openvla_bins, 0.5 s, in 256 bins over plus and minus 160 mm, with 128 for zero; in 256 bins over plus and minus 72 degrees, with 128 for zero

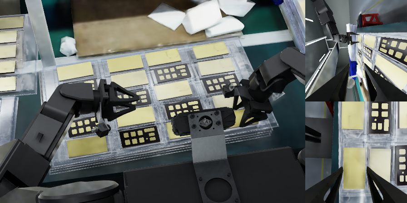R 239 39 1428, -39 63 67, -20 -77 61, 58. L -51 3 1332, 95 4 30, -25 64 72, 36. Camera 1170, 0 -62 -78

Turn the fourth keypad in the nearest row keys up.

127 126 128 128 128 129 153 128 128 128 128 128 128 93
